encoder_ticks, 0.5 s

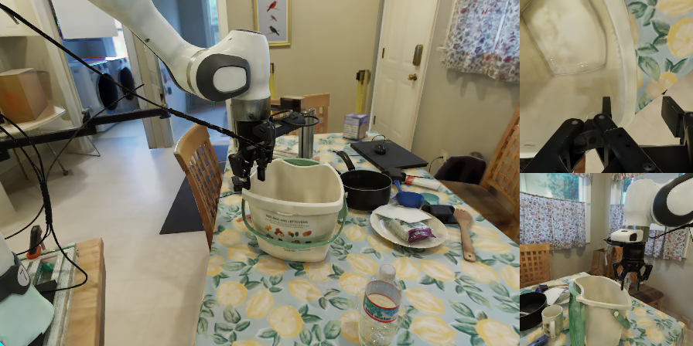R joints 1 11 9 -127 0 138 -102, 537 99 250, -1 3 -100, -91 -42 -1, 49. Camera 296 -517 598, 35 83 -44, 91 -41 -5
2061,2175,2148,605,2043,3618,883,49

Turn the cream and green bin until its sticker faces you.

2071,2166,2147,600,2022,3615,914,49
